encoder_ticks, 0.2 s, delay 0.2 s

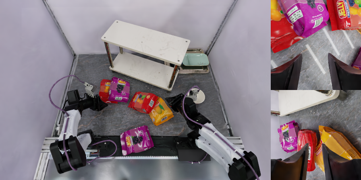R joints 28 38 15 -5 11 66, 241 -175 129, 86 25 -45, -24 -58 -78, 28. L joints 16 56 28 -26 51 19, 229 240 118, 57 -65 -51, -51 -76 41, 50. Camera -167 11 973, 50 2 -87, 0 -100 -3
2362,2482,2223,1994,2168,2796,28,2232,2683,2369,1749,2631,2266,50

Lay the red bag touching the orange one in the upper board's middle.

2565,2496,2204,1938,2225,3144,28,2149,2979,2403,1309,2705,2660,39
